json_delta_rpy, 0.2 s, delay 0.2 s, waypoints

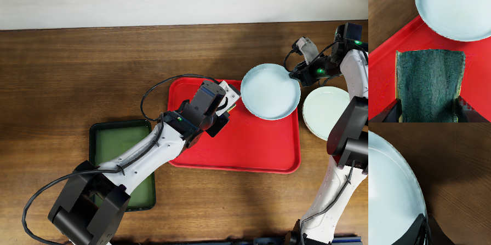R 505 -324 70, 32 38 -86, 55 -82 -16, 4. L 370 -71 130, 51 -45 -74, -72 -69 -8, 39. Camera 36 37 898, 36 -2 -93, -4 -100 0

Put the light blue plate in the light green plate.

{"right": {"position": {"x": -0.2, "y": -5.0, "z": 45.0}, "rotation": {"roll": 2.3, "pitch": 0.5, "yaw": -0.8}, "grip": 0.00}, "left": {"position": {"x": -17.7, "y": 60.7, "z": 0.0}, "rotation": {"roll": -0.7, "pitch": 1.1, "yaw": 10.4}, "grip": 0.30}}
